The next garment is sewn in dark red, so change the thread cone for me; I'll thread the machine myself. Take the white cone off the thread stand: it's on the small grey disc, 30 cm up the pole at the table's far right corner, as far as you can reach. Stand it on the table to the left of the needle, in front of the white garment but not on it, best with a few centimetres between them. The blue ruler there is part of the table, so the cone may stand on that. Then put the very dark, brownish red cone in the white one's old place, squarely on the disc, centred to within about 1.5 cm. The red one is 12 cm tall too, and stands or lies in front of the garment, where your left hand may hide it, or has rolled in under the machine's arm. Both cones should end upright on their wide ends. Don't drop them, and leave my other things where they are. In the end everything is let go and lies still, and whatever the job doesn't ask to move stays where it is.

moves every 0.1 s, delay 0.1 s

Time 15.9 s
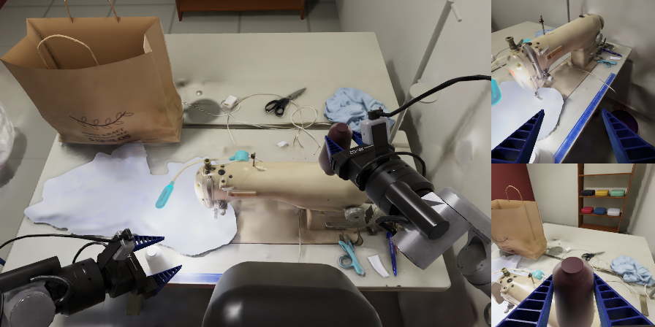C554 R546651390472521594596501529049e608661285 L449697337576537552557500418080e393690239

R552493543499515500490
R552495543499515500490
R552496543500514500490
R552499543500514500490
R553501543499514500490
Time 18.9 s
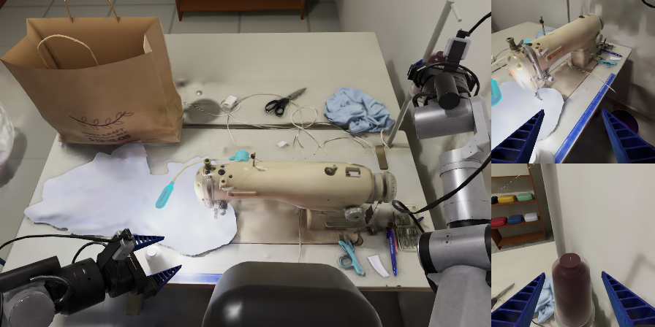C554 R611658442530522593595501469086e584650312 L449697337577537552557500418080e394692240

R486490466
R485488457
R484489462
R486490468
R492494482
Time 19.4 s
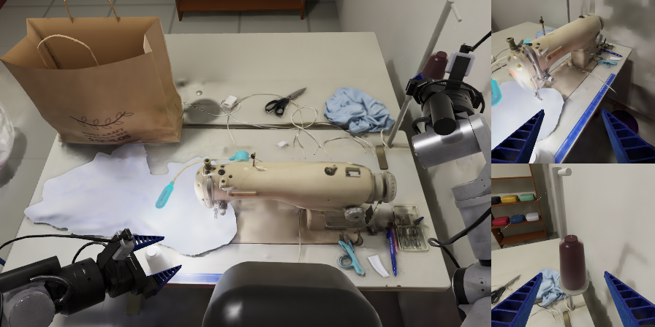C554 R605653423529522593595501470087e596659301 L449697337577537552557500418080e394692240

R497497495
hold
hold
hold
hold
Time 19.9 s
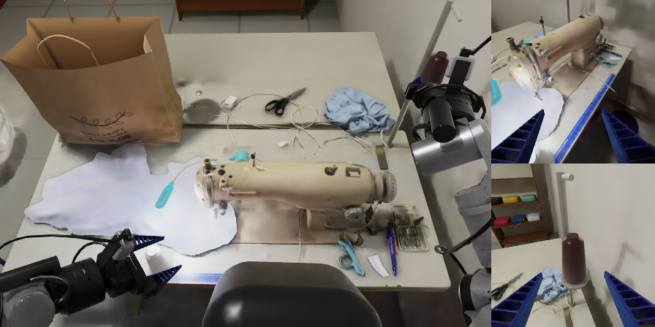C554 R604653423529522593595501470087e598659299 L449697337577537552557500418080e394692240

hold
hold
hold
hold
hold
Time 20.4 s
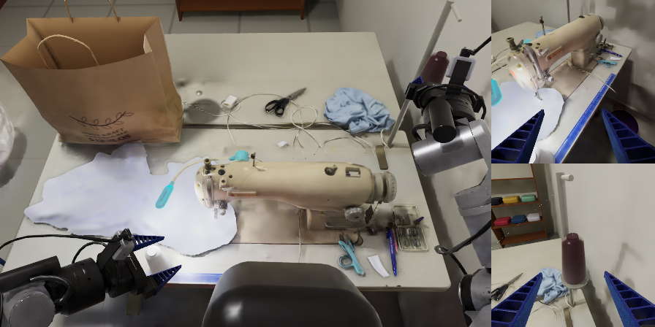C554 R604653423529522593595501470087e598659299 L449697337577537552557500418080e394692240

hold
hold
hold
hold
hold
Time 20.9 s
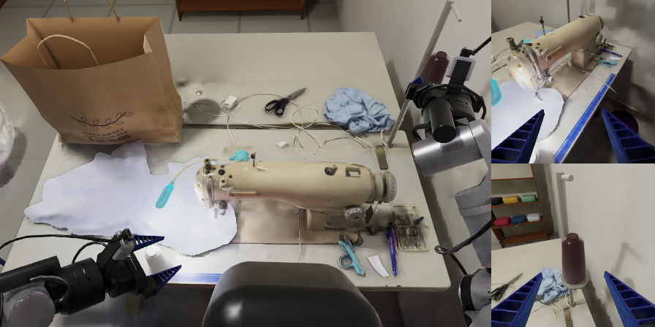C554 R604653423529522593595501470087e598659299 L449697337577537552557500418080e394692240

done
